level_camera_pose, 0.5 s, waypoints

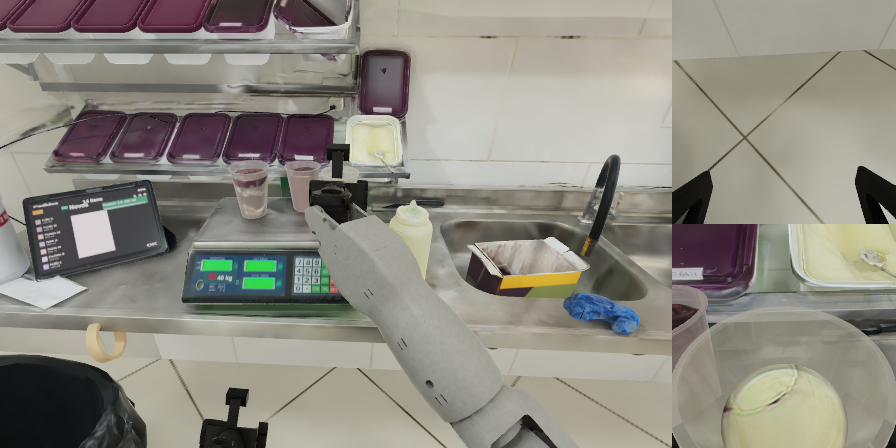R 10 290 666, 8 26 96, 100 1 -8, 70. L -215 769 437, -4 64 77, 99 10 -3, 89. Base. Camera 466, 0 48 88, 100 0 0
R502573417508526596600501492070 L446692359496564577599510497089 B500500500

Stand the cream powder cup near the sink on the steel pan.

R501572416508526596600501492090
